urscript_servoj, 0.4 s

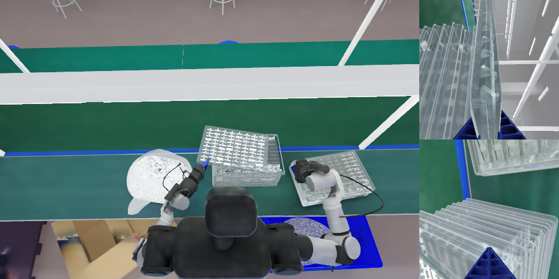R joints -1 -62 -22 -117 -67 76 15, 406 -402 194, 57 5 -82, -82 4 -57, 0. L joints -4 23 -21 -109 63 9 44, 466 44 184, 85 -53 -2, 2 -1 100, 16. Camera -106 25 1378, 51 1 -86, -1 -100 -2
servoj([-0.0236, -1.0870, -0.3876, -2.0389, -1.1730, 1.3237, 0.2630]) # right
rq_move(255) # right
servoj([-0.0726, 0.4015, -0.3717, -1.9053, 1.1001, 0.1512, 0.7680]) # left
rq_move(216) # left

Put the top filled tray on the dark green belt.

servoj([-0.0221, -1.0870, -0.3876, -2.0387, -1.1730, 1.3226, 0.2621]) # right
servoj([-0.0681, 0.3931, -0.3528, -1.9203, 1.0938, 0.1773, 0.7631]) # left
rq_move(255) # left
